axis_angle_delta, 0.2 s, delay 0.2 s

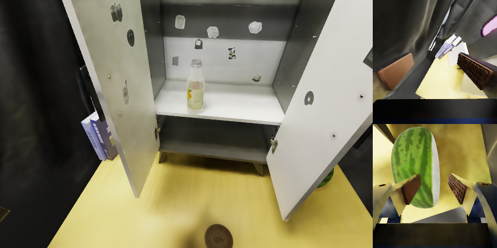R 602 -572 177, 12 23 -97, 89 -46 0, 51. L 319 527 432, 77 1 -64, 31 -88 36, 75. Base. Camera 20 1 730, 77 0 -64, 0 -100 0

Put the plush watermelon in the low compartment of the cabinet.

right position: 0.7 1.5 -5.4; rotation: -0.01 0.03 1.00 3.3; gripper: 5.0
left position: 0.0 0.0 0.0; rotation: 0.39 0.91 0.11 0.1
base: 0.0 0.0 -0.1
